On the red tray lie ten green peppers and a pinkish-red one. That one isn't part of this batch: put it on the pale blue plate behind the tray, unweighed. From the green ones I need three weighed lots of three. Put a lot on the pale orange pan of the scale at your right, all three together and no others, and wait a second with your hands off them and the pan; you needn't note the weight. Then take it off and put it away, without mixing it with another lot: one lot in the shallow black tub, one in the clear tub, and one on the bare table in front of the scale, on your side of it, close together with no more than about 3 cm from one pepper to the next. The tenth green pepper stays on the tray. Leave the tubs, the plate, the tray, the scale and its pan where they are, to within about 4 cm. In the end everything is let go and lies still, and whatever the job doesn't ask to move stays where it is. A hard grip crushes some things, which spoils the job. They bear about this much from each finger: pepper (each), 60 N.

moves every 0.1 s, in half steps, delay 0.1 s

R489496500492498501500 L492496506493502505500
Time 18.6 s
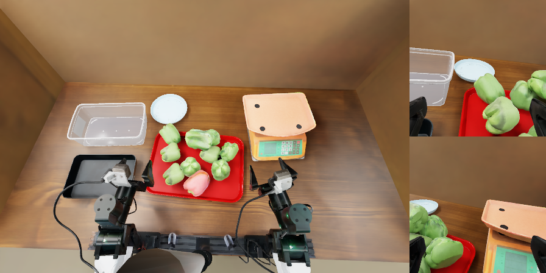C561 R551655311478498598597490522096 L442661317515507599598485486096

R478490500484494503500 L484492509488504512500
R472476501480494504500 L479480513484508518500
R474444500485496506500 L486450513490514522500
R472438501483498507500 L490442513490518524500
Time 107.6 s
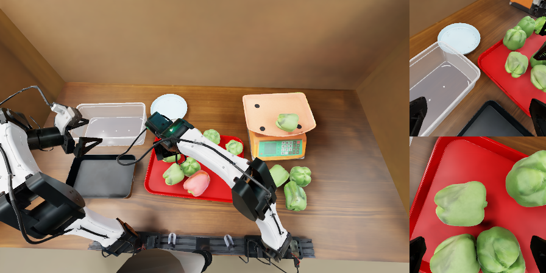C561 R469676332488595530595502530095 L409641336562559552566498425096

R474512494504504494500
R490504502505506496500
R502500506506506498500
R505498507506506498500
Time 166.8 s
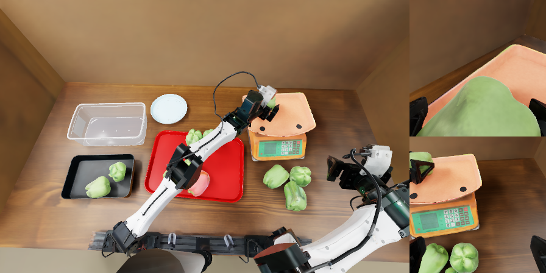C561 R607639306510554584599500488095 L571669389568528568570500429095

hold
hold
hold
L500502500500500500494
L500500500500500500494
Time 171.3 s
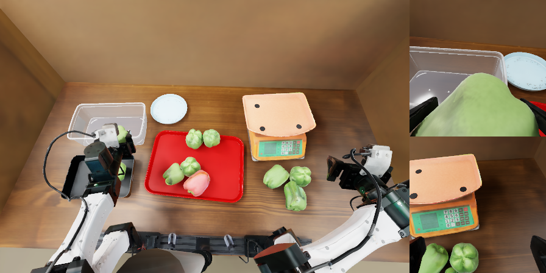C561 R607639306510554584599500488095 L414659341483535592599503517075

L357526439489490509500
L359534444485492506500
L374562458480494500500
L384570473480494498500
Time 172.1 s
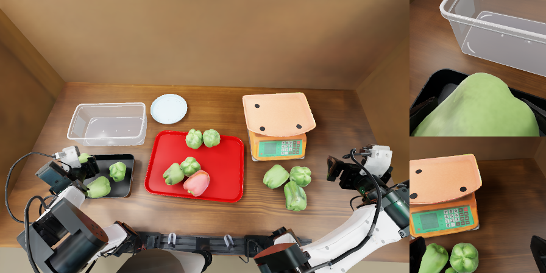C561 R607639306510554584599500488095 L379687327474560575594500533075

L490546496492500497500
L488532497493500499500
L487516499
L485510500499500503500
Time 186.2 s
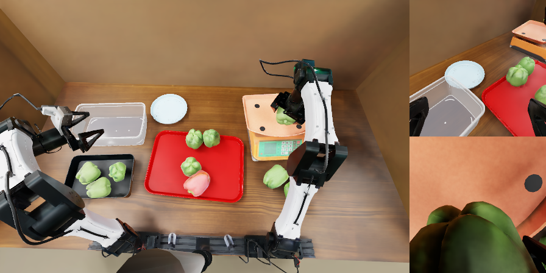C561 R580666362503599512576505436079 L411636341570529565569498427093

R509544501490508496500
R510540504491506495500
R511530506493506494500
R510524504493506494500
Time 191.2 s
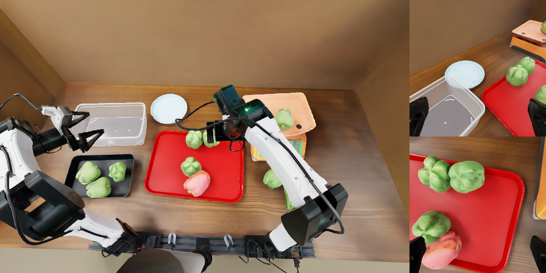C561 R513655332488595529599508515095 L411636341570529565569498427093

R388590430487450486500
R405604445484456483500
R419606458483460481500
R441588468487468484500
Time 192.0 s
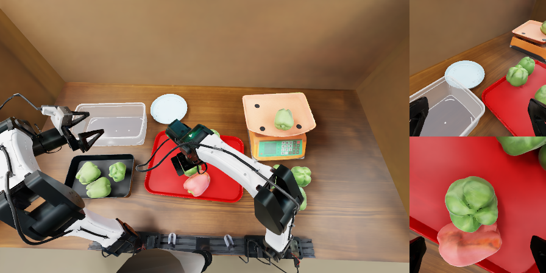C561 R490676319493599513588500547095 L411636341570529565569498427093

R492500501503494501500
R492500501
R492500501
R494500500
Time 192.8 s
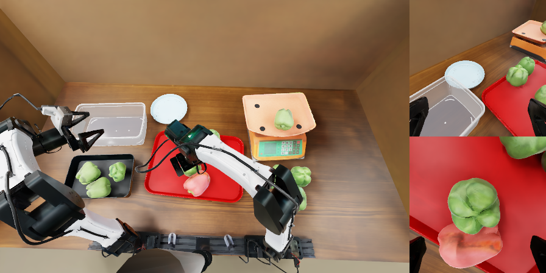C561 R489676319492599514587500549095 L411636341570529565569498427093

R489520509497500499500
R479540518492500497500
R482562514489500494500
R492572506489500494500
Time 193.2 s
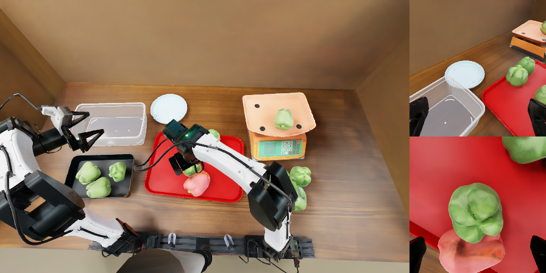C561 R487682321494599512587499550095 L411636341570529565569498427093

R503570497490502496500
R513572490490502496500
R520576485489502494500
R519576488489502494500
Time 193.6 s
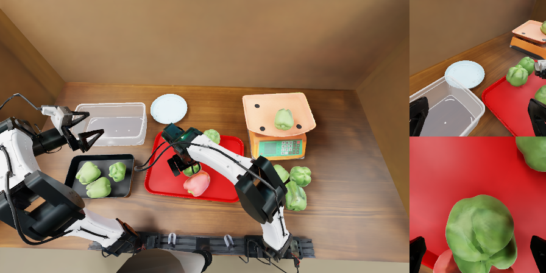C561 R485691323494599511587500550095 L411636341570529565569498427093

R512564493491502493500
R509554496491500495500
R511540495491502495500
R513526495494502496500
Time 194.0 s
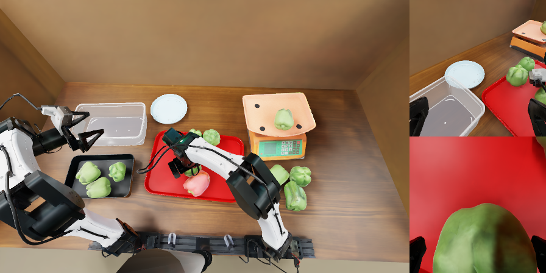C561 R484698323495599509586500550095 L411636341570529565569498427093

R514518492494502496500
R514514492494502496500
R514514492494502496494
R515514494494502496494
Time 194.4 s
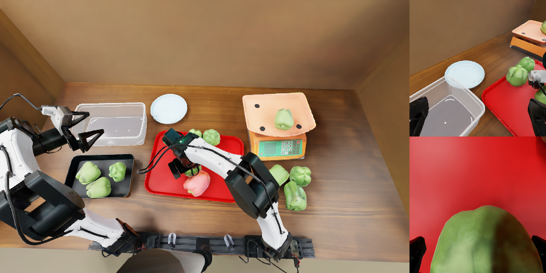C561 R484698323495599509586500550093 L411636341570529565569498427093

R514514492494502496488
R512514493495502498488
R509512492495502498488
R506508493497500499488
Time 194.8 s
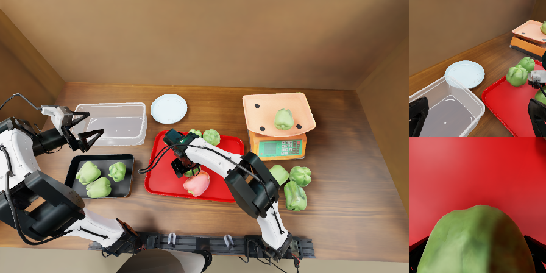C561 R485699323496600508587499550077 L411636341570529565569498427093

R502506495497500499488
R502506495497500499488
R502504495497500499488
R503504497497500499494
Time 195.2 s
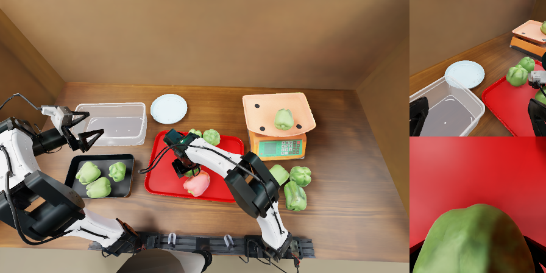C561 R485699323496600508587500550075 L411636341570529565569498427093

R501504497498500501494
R499486503502500504494
R500468504504500505504
R497436514511500511500
R492404523517500519500
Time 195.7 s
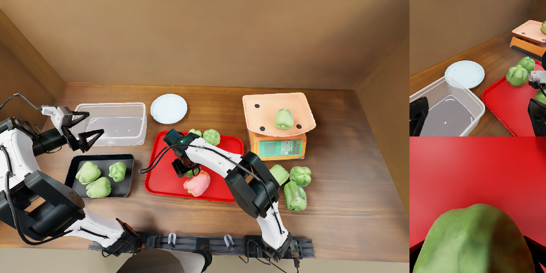C561 R485699323496600508587500550075 L411636341570529565569498427093

R501354539528518525500
R506306556541534530500
R539290581548550532500
R566296600552562530500
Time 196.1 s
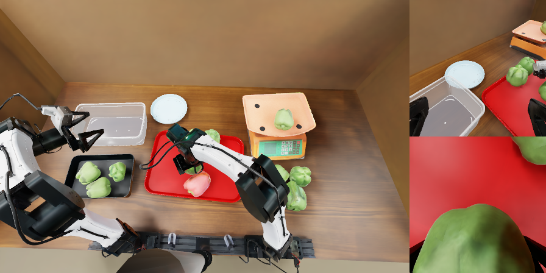C561 R488685324489599513591505541075 L411636341570529565569498427093

R601328620548568521500
R623352626545570514500
R634376626542568506500
R639384624540568503500
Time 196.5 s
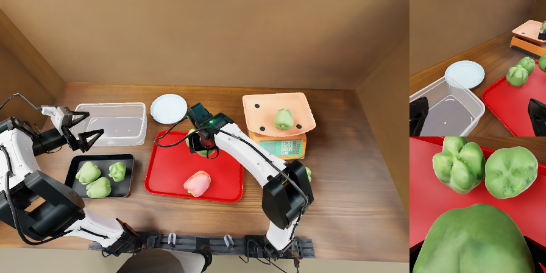C561 R506673340492596528599506508075 L411636341570529565569498427093

R642382620539566501500
R645384621539566499500
R647396620535566496500
R648412618532566493500
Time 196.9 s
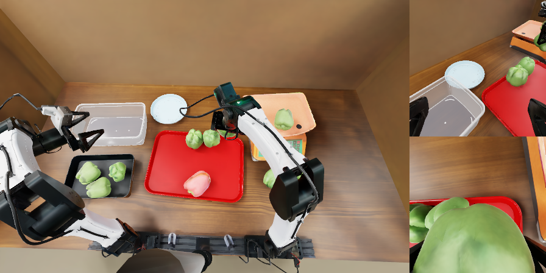C561 R529664357503593538597507476075 L411636341570529565569498427093

R647420616529564492500
R649418615529564492500
R631420603529556492500
R615426588527550491500
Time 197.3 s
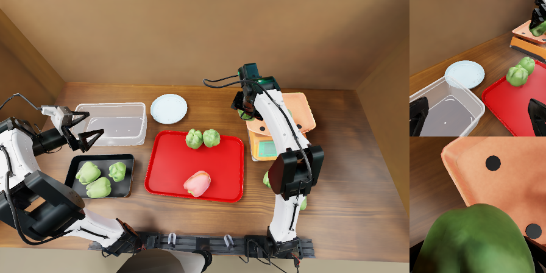C561 R550662373516591537585506448075 L411636341570529565569498427093

R592440568522540491500
R578452560521536489500
R559482538515530489500
R547506519511524489500
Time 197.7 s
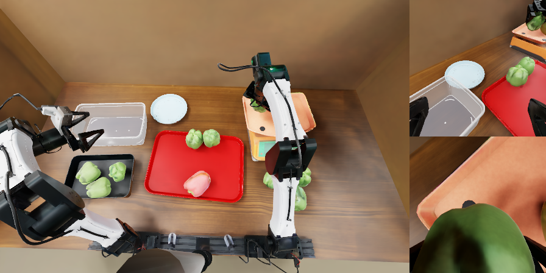C561 R561665381523592533576504435075 L411636341570529565569498427093

R534512508506518489500
R527514502502514488500
R525500509504510490500
R525498513506508489500
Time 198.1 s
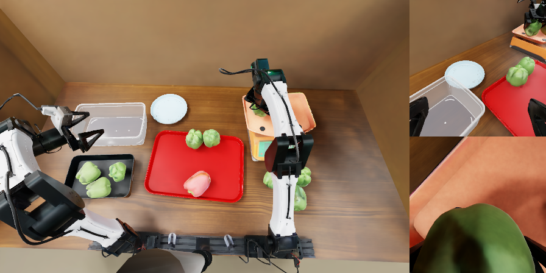C561 R562672381524593528573502432075 L411636341570529565569498427093

R526504515504508490500
R524512516502508488500
R524510516503508488500
R524510516504508490500
R525510513504508490500
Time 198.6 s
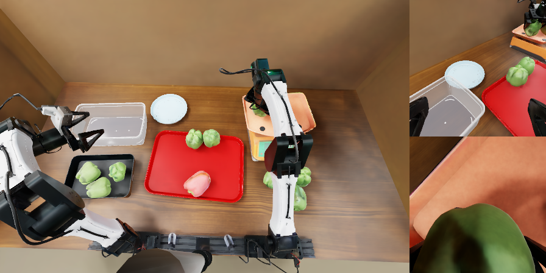C561 R562672381524593528573502432075 L411636341570529565569498427093

R525510513504508490500
R525510513504508490500
R525510513504508490500
R525510513504508490500
R525510513504508490500
R525510513504508490500
R523510514504508490500
R525510513504508490500
R525510513504508490500
R525510513504508490500
R503498497504508490520
R483486481504508490520
R482478479503508492511
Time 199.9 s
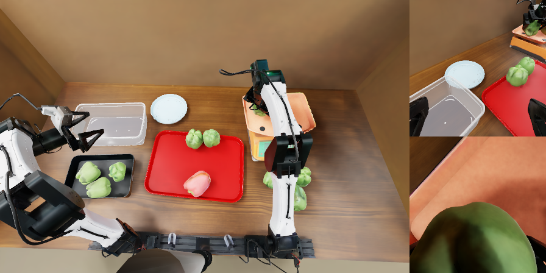C561 R562677379526594524572498431094 L411636341570529565569498427093

R488446497513506490500
R494420502520504491500
R495398504526502494500
R493360503534502494500
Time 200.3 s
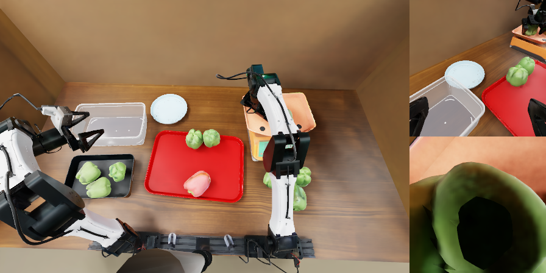C561 R561677378527594523571497430094 L411636341570529565569498427093

R492324501541502494500
R486302497541482494500
R482294499543462493500
R463330483531440491500
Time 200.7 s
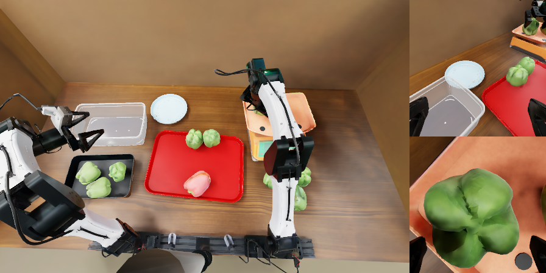C561 R558663377525591532575502434094 L411636341570529565569498427093

R441370468520422491500
R425428462506412489500
R419468463497406488500
R422492466495406487500
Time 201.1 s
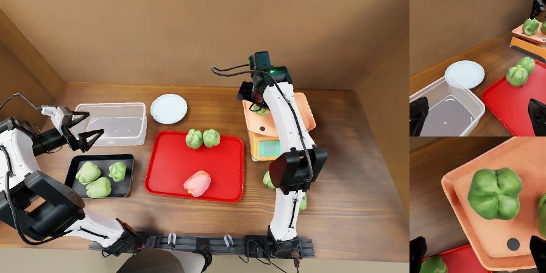C561 R549656372511591539595502468094 L411636341570529565569498427093

R429494465497404488500
R431486464503404492500
R431478466507404495500
R430478467507402497500
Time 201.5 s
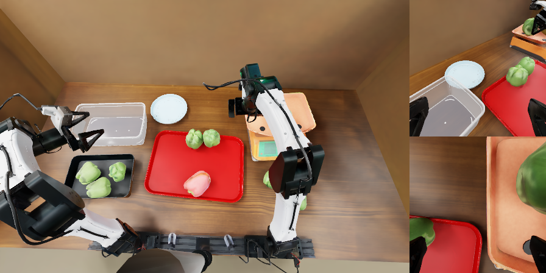C561 R539666366497595530599499513094 L411636341570529565569498427093

R427484470510402498500
R425488471512400502500
R425490471512400503500
R426492473514400507500
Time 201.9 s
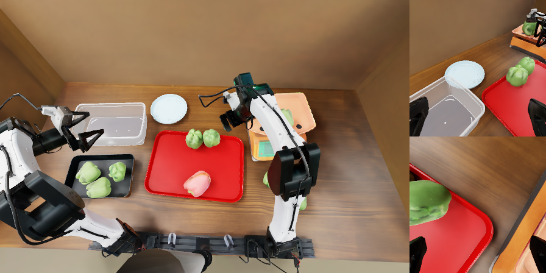C561 R530674360484597520582502557094 L411636341570529565569498427093

R426498473514400507500
R427504481515406509500
R430510488515414509500
R451508497511440506500
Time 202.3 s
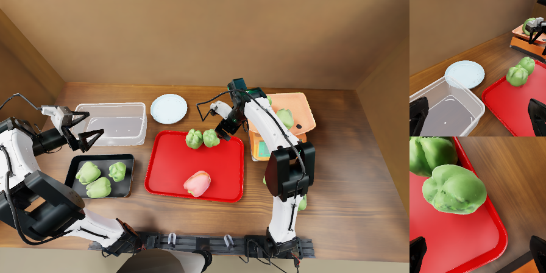C561 R520677355472595511549505587094 L411636341570529565569498427093

R468496502510462504500
R482480508512480503500
R485472511512488503500
R488472512512492502500
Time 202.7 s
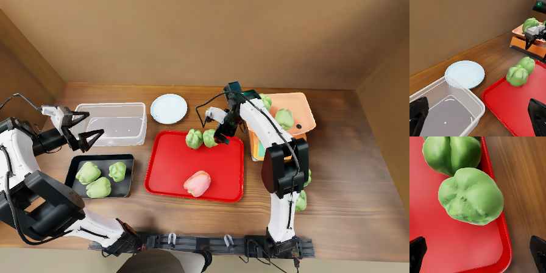C561 R517680354469595506536506593094 L411636341570529565569498427093

R488472512512494502500
R490472513512496502500
R492474512510498502500
R495474513510500502500
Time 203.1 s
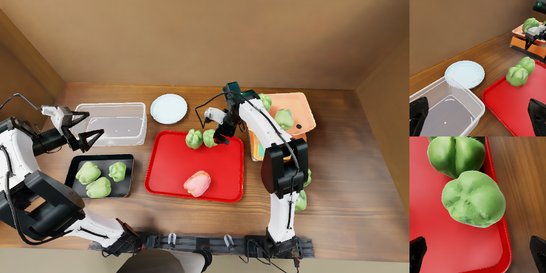C561 R516680354469595507534504594094 L411636341570529565569498427093

R498478510507502501500
R500482504
R502484504
R501488502
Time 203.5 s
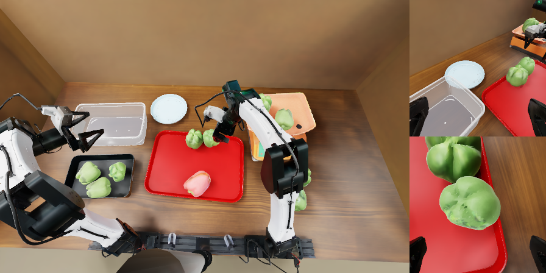C561 R516679355468594509533503594094 L411636341570529565569498427093

R501488502
R502490499
R502492499
R502496499
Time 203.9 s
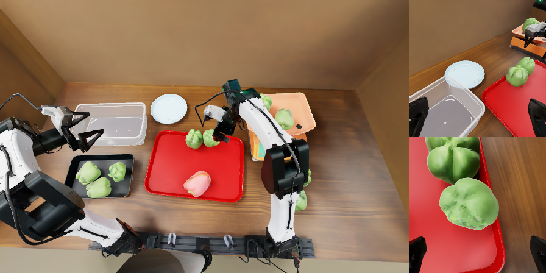C561 R516677356468594510534502594094 L411636341570529565569498427093

hold
hold
R502504499
hold
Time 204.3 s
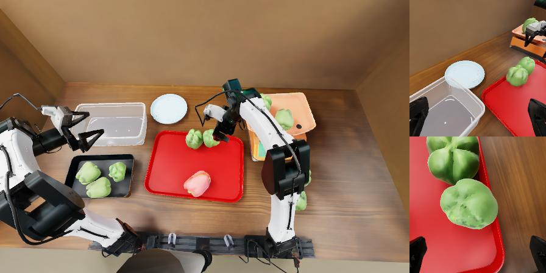C561 R516677356468594510534501594094 L411636341570529565569498427093

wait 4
R486520502500484496500
R471536504499470492500
R464560502497454488500
R467594499493446483500
R481614486491450484500
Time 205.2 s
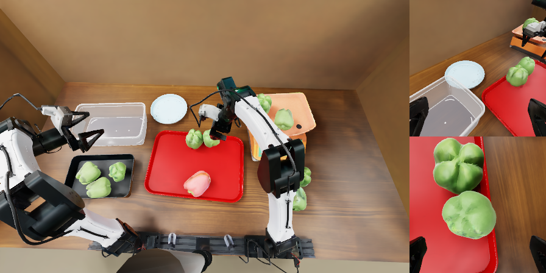C561 R510679357470595508518498598094 L411636341570529565569498427093

R491612480492458486500
R496598480492472492500
R498600479491482493500
R497598484486490493500
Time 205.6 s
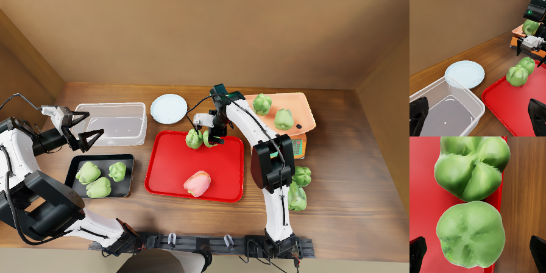C561 R507687357472596506503495600094 L411636341570529565569498427093

R496594484484492494500
R498578486486494493500
R503562488489496494500
R505550487490496496500
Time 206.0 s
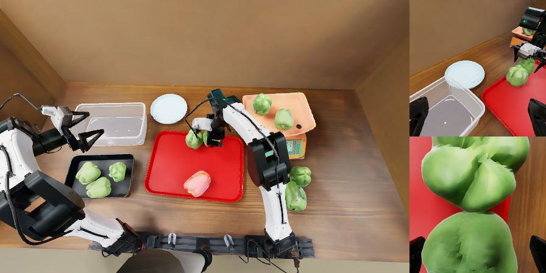C561 R506693356473596503501497600094 L411636341570529565569498427093

R506548489490496496500
R506548489490496496500
R506548489490496496500
R504540490492498497500
R503524492
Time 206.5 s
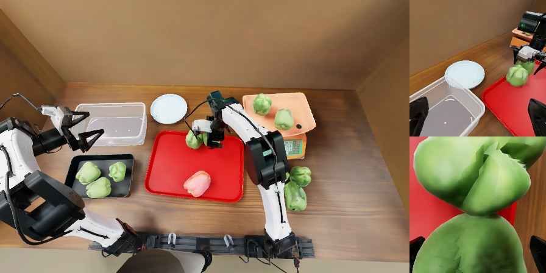C561 R506698356474597500500500600094 L411636341570529565569498427093

R503512492
R502508495
R503504497
hold
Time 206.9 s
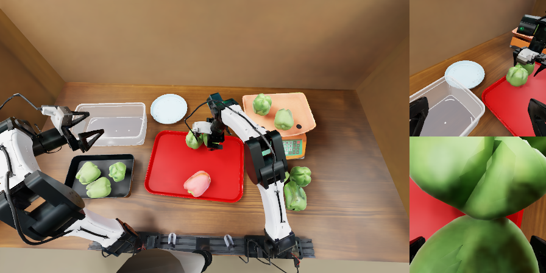C561 R507699355475597499500501600094 L411636341570529565569498427093

hold
hold
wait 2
R500500500500500500494
R500500500500500500494
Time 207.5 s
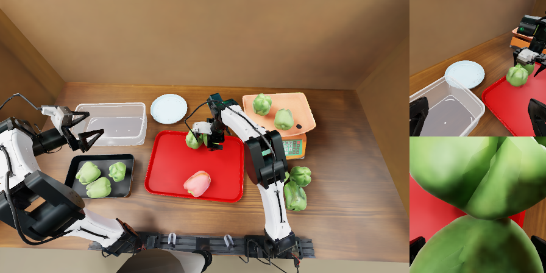C561 R507699355475597499500501600091 L411636341570529565569498427093

R500500500500500500488
R500500500500500500488
R500500500500500500488
R499500498498500501488
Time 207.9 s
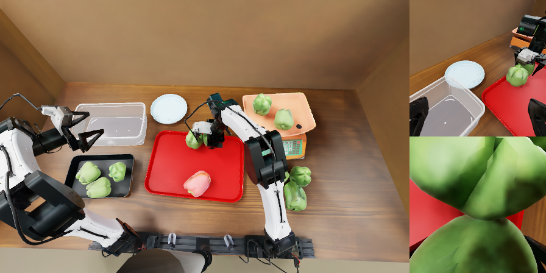C561 R507699355475597499500501600075 L411636341570529565569498427093

R499500498498500501488
R499500498498500501488
R499500498500500500488
R498500501500500500494
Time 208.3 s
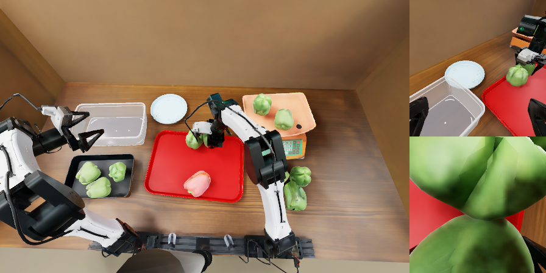C561 R507699355475597499500501600072 L411636341570529565569498427093

R499500498500500500494
R503482497503500503494
R508464492506500504504
R511432491514500507500
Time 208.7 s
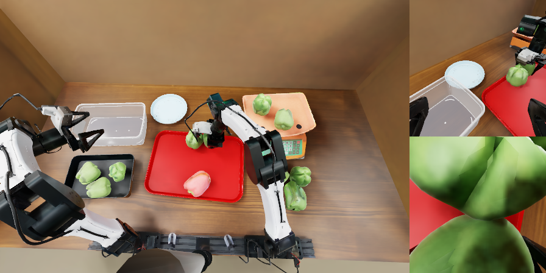C561 R507699355474597500500500600072 L411636341570529565569498427093

R513400495520500511500
R518366507526524511500
R524338520531550513500
R540332527530574514500
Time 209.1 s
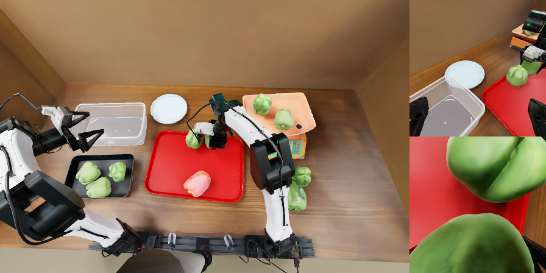C561 R509690352473596505506496600072 L411636341570529565569498427093

R554344529527588512500
R571362529523598512500
R582374528521602513500
R589376525520602516500
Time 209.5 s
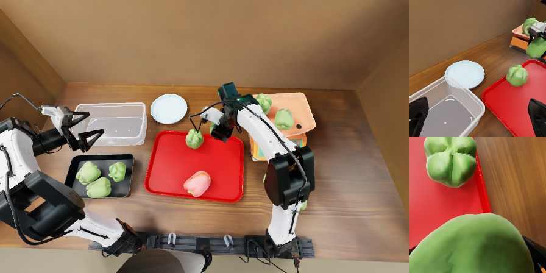C561 R517672355475594525546489588072 L411636341570529565569498427093

R593376526522602517500
R599376523525602518500
R602376520526602520500
R603376517528600521500
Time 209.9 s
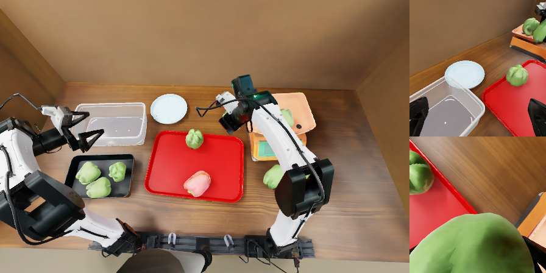C561 R530660358485591539582489556072 L411636341570529565569498427093

R605372516531600522500
R610372519534600523500
R616370523538600523500
R617406520533602521500
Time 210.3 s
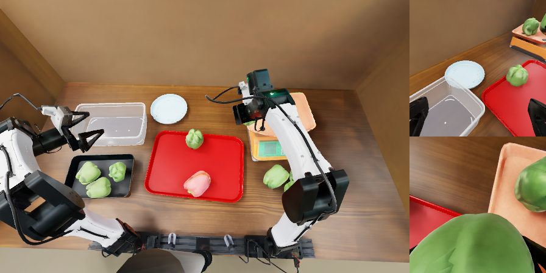C561 R545652361499588548599495513072 L411636341570529565569498427093

R615442514526602520500
R590492507518602516500
R567530504511602517500
R546562500501582513500
